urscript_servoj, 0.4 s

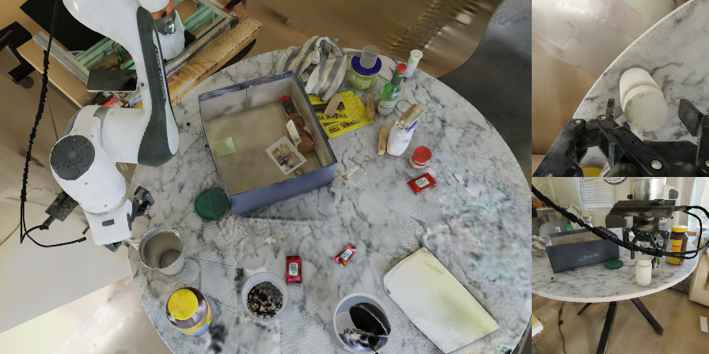R joints -31 30 -17 -106 13 134 -65, 440 -463 91, -1 2 -100, -16 99 2, 72. Camera 871 -514 985, -30 34 -89, 75 66 0
servoj([-0.5454, 0.5290, -0.2894, -1.8523, 0.2205, 2.3460, -1.1401])
rq_move(46)

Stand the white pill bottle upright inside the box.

servoj([-0.5480, 0.5204, -0.2853, -1.8716, 0.2228, 2.3814, -1.1469])
rq_move(48)
